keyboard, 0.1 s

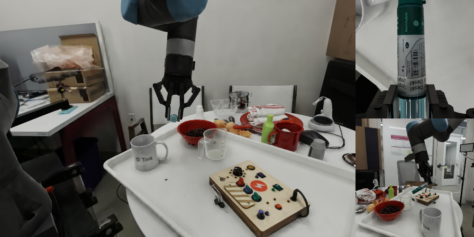R -25 200 505, -17 96 -24, 98 16 -6, 21. Camera 406, -3 39 92, 100 8 0

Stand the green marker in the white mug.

> a13 r1 w4 k4 e3 j2 x21
